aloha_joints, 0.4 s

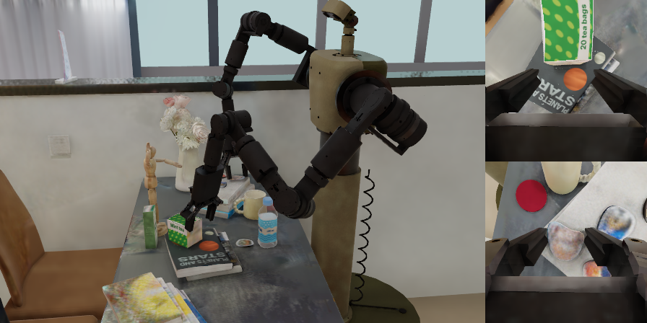R joints 26 105 -80 -91 41 -29 56, 332 -233 97, -10 35 -93, 97 26 0, 55. L joints -128 -87 136 -101 -31 109 -11, 489 213 125, 19 -18 -97, -71 -71 0, 76. Camera 492 1494 791, -10 -93 -34, -99 10 0
[-2.234, -1.511, 2.366, -1.770, -0.534, 1.896, -0.193, 0.98, 0.446, 1.829, -1.403, -1.587, 0.707, -0.513, 0.971, 0.71]

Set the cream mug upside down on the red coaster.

[-2.225, -1.506, 2.366, -1.774, -0.532, 1.893, -0.193, 0.99, 0.446, 1.811, -1.380, -1.588, 0.658, -0.499, 1.007, 0.83]
